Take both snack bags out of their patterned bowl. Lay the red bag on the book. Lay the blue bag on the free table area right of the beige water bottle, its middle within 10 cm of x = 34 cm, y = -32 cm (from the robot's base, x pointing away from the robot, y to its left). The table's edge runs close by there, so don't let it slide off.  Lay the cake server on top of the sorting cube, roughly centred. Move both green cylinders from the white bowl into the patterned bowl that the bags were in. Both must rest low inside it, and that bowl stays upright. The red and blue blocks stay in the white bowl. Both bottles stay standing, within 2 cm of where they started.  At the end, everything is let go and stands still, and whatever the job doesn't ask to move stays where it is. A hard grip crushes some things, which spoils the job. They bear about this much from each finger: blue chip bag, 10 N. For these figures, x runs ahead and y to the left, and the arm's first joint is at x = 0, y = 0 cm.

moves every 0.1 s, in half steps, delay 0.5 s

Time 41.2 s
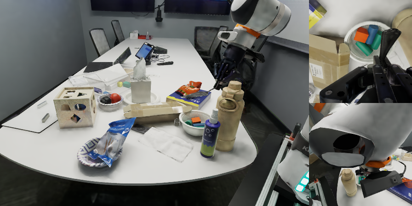C527 R563568425467594489532500405008e624439342

R496498502
hold
hold
hold
hold
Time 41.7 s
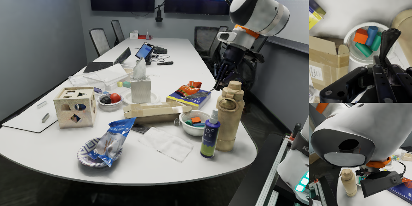C527 R564568426468594489532500405008e623438343

hold
hold
hold
R474500505498502502492
R446500508498504504492
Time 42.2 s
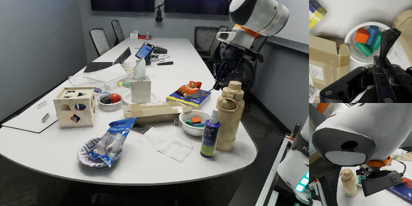C527 R563568426468594489532500405008e623438344

R419500514498504504492
R407502520500504504492
R405506528502506504492
R404508532502506504492
R404510534502506502492
R404510534504506502492
R404510536504506502492
R404510536504506502492
